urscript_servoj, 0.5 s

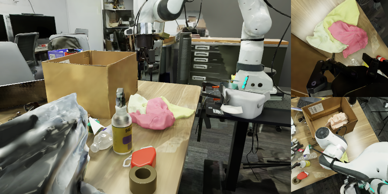R joints 0 21 32 -119 -8 134 -8, 490 313 228, -7 7 -100, -68 73 10, 82. Camera 204 1222 456, 28 -89 -35, -95 -30 0
servoj([0.0049, 0.3597, 0.5500, -2.0714, -0.1314, 2.3427, -0.1400])
rq_move(0)

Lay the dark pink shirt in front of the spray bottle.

servoj([0.0496, 0.3909, 0.5495, -2.1887, -0.2902, 2.4776, -0.2565])
